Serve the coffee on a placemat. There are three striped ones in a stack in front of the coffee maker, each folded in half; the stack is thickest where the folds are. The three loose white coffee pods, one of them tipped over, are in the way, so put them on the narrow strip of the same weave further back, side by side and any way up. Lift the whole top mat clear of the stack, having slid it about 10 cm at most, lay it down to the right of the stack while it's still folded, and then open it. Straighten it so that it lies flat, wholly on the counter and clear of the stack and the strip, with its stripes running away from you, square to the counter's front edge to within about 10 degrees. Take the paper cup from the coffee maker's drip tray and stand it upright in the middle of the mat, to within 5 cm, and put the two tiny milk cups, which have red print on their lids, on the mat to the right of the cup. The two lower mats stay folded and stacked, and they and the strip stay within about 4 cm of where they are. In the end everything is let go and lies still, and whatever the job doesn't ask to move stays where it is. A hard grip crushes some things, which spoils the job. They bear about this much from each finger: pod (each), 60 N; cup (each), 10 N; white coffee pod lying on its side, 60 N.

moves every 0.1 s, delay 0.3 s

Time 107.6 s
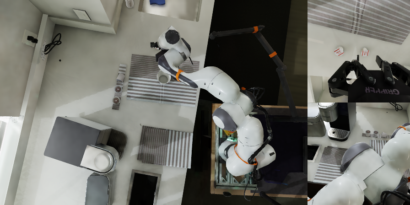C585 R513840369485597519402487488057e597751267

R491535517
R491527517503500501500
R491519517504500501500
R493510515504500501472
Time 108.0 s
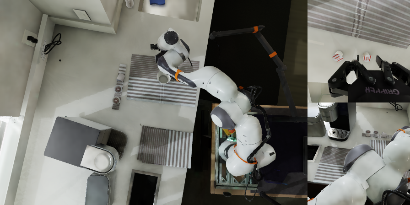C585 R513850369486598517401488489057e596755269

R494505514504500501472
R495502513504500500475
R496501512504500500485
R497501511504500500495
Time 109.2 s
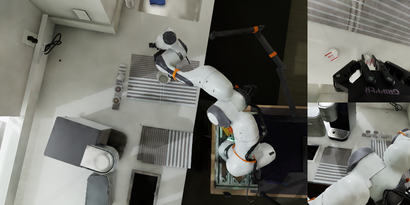C585 R509850373484597520402487483029e595758269

R524505414498466498500
R523520434499477499500e524460479
R519528453499486499500
R514525469499493500500
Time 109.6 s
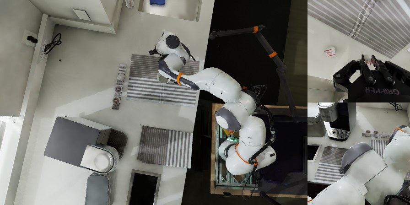C585 R510845357478597514413487452029e601747266

R511518480499497500500
R509508487
R506501491
R505499491
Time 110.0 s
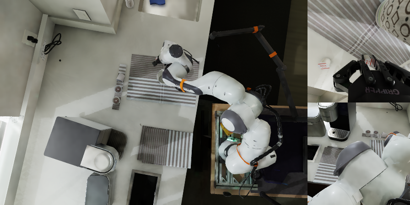C585 R513853348478597511419488443029e604743264

R505498491
R505498491
R505498491
R505497492
R505496493
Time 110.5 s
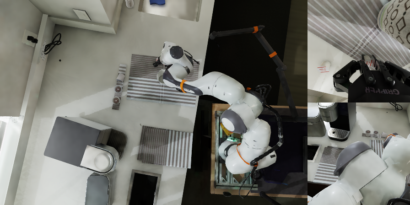C585 R513854348478597511419488443029e604743264

R504495495
R502496497
R500497498
hold
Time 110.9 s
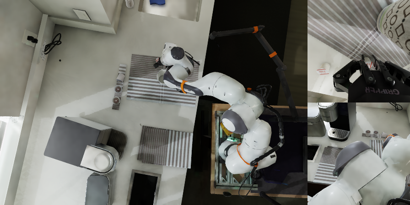C585 R515854346478597510419487442029e605742264

hold
R498502501
R498502501
R498501501
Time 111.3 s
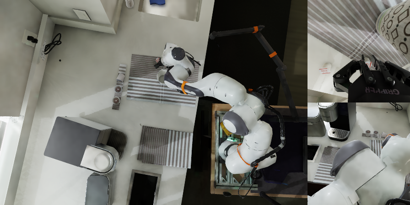C585 R515853345478597511419488442029e605740263

R498501501
R498501501
R498501501
R498501501
R498502501500500500528
R499502501500500500528
R499502502500500500525
R499501502500500500515
R501493501500500500506
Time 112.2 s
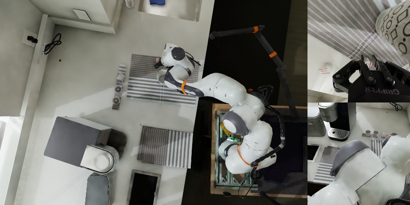C585 R515853345478597511419488442036e605740263

R502485500
R511468506500496498500
R521453511500492496500
R536457530498481490500
